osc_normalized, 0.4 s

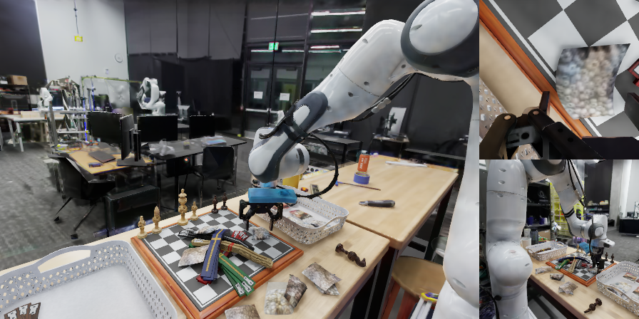R 508 -41 31, 0 0 -100, 60 80 0, 74. Camera 58 498 443, 70 -67 -24, -68 -73 6

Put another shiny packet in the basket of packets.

[0.002, 0.000, 0.002, 0.000, 0.000, 0.000, 0.19]
